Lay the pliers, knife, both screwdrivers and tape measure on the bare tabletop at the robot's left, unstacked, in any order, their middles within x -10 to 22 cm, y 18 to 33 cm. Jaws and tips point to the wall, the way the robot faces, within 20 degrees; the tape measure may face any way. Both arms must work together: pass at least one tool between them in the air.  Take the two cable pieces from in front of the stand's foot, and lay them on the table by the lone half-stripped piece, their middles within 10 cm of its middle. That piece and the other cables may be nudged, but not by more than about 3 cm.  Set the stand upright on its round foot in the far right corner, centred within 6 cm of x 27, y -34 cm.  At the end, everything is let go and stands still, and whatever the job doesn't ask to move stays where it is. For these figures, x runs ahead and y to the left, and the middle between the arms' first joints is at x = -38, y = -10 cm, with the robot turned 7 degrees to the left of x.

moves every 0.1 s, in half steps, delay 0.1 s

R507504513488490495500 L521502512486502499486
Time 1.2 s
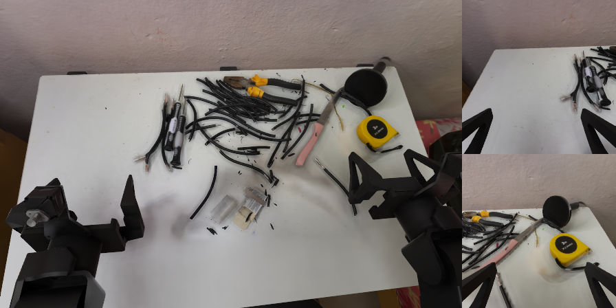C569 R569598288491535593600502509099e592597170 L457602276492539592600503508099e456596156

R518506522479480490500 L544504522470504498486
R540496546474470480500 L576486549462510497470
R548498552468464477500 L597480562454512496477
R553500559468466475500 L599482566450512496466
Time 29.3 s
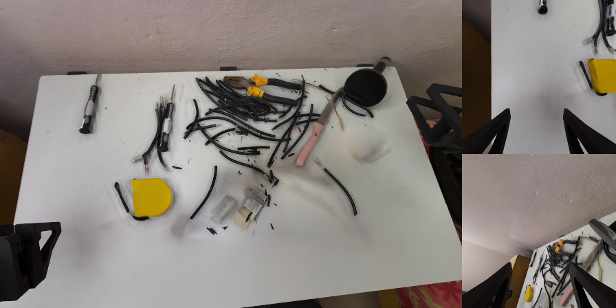C569 R578582306427508568532591525063e633571200 L440600257504586550600493503059e395551172

R533516543450502494500 L488562475496502506500
R532516555452502494494 L491554487
R539536561447506492500 L489552491492496501500e513522493
R543550564443508491493 L495544494494498500500
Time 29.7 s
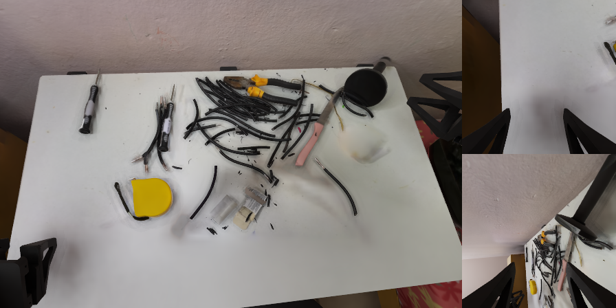C569 R583587313428536559535593487055e636564209 L437608253500586552600500500059e394550169

R541548568444508493495e466458597 L492540497
R531546565446510494494e453456602 L486534499
R509550557446510497500 L488534499
R497550542464504497500 L492528495496496502526
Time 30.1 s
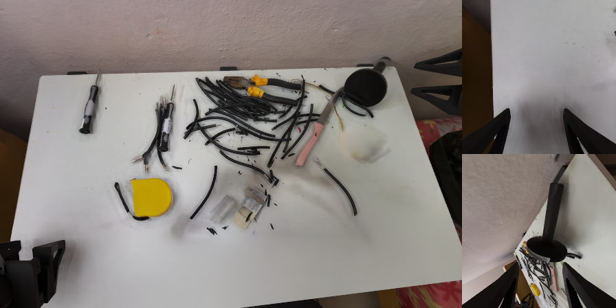C569 R590595324432560543539579452047e630555227 L438613253501586551600499500059e395553168

R497544538482506499500 L492520495496496502526
R490548519490504499500 L492514497498498502514
R481548510492502499500 L492514497
R481524506 L492514495
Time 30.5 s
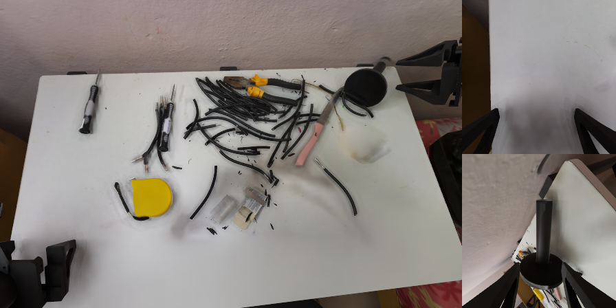C569 R589602330433565537538573443046e622550237 L438614253501586551600499501084e396554168

R488506505 L492514495
R496500504 L494510498
R498500504 L498508498
R496500504 L500504498
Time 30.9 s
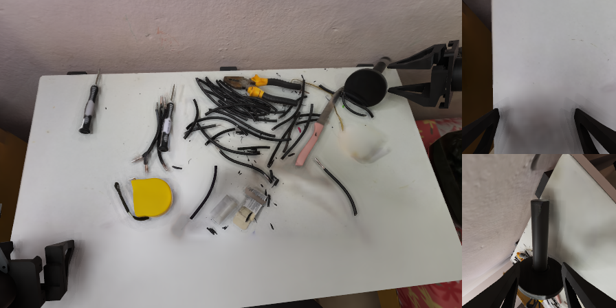C569 R587604330433565537538572442046e620550239 L437615253499586550600499502084e396554168

R498500504
R496500502
R496502502
R494502500
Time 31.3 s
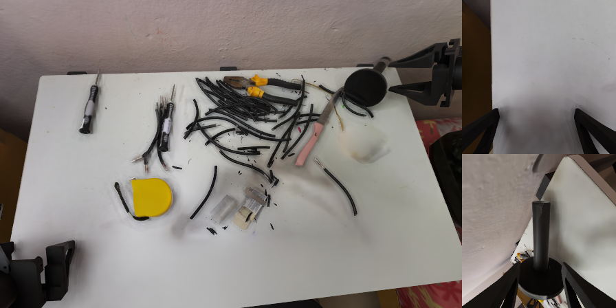C569 R587604331434565537538572442046e620550239 L437615253500587550600499502084e396554168

R496502500
hold
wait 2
R492502505 L508480505
R485504509 L515460509
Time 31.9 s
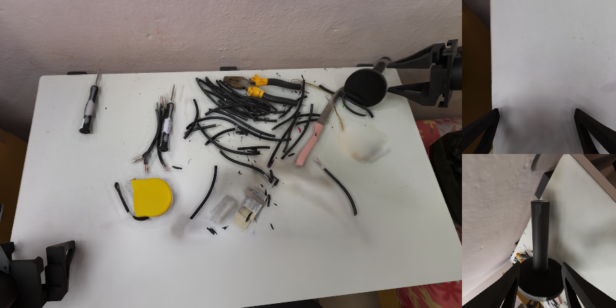C569 R587604331434565536538572442046e619550240 L436615252499587549600500502085e396554169

R481508510500502502500 L552438528504498498500
R483514509 L582422549508496499500
R489516507 L629432567511494493500
R491516507 L643454566509490493500
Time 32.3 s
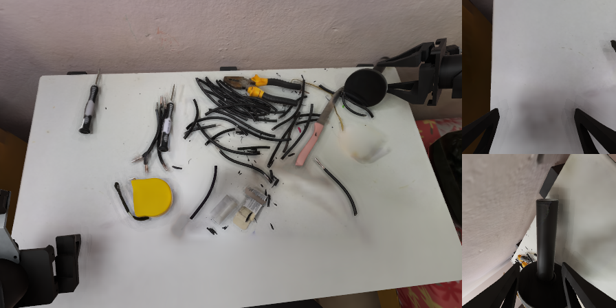C569 R583606333433565537538572442046e616550242 L443609255492588546599504510085e401559177

R491514509 L641470560507492491495
R489518507 L622476558506490495495
R492520505498502498495 L580494549502492500495
R494520501498500498495 L561506541
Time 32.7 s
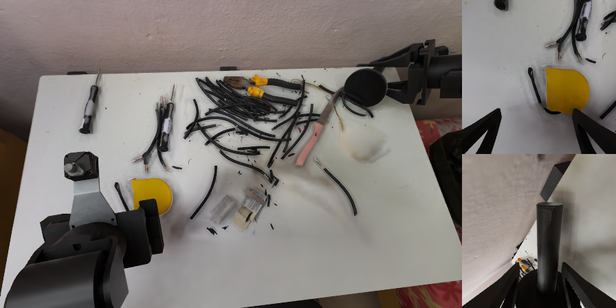C569 R580608334433564537537572442045e613549244 L469604265491587548598500518080e417571197

R498514500498500500490 L536512529
R500512502498502500490 L526514526
R502506502500502500490 L514502523e509488533
R500504500498500500491 L505492516e497478532
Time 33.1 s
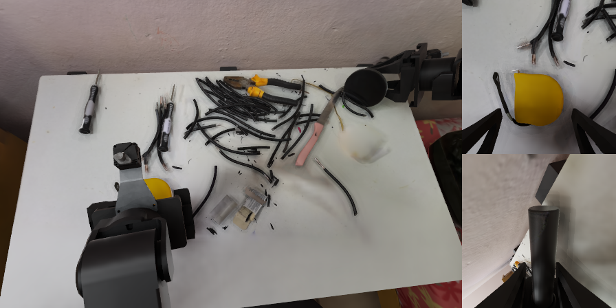C569 R579611335433565537537572442031e610549245 L477609268491588547598500519078e425574203

R502502500500500500490 L497480518506500502500
R502502500500500500490 L489482515
R500502498500500500490 L491484513
R502502500500500500495 L491484513
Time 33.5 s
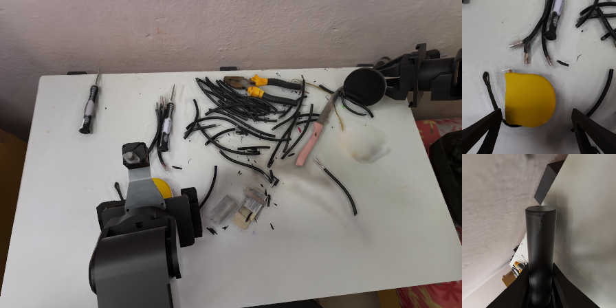C569 R579611335433565537537572442021e610549246 L479609269491588547598500519078e426573206

R500500498500500500495 L493486511
R502502500498500500495 L498492506
R500502498500500500505 L500496502
hold
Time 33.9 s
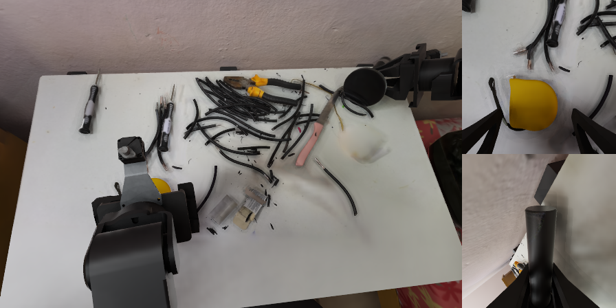C569 R579611335433565537538572442021e610549246 L478608270491587548598500519078e425572207

hold
hold
hold
hold
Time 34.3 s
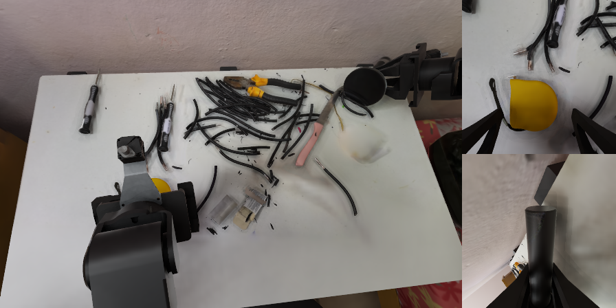C569 R579611335434565537538572441021e610549246 L478608270490587548598500519078e425572207

hold
R504502498
R504500498
hold
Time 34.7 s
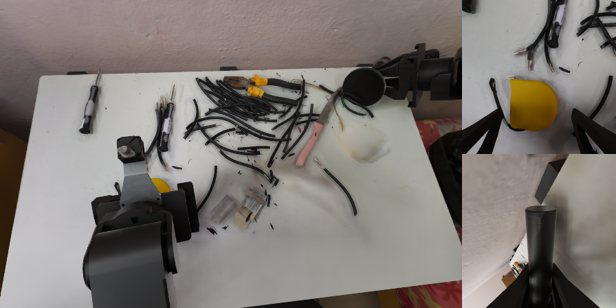C569 R579611335434565537538572441021e610549246 L478608270490587548598500519078e425572207

hold
hold
hold
R508484503 L498504504
R514466505 L494510505
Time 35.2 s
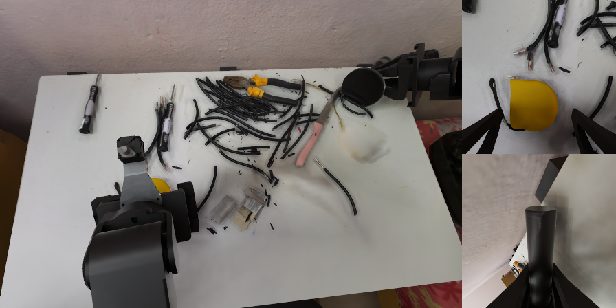C569 R578611335434565536538571441021e610549246 L478608270490587549598500519078e425572207

R523450510 L492516505
R529442510 L488522505
R525456508517500487500 L488528501
R517464509532498475500 L491534493e499504492
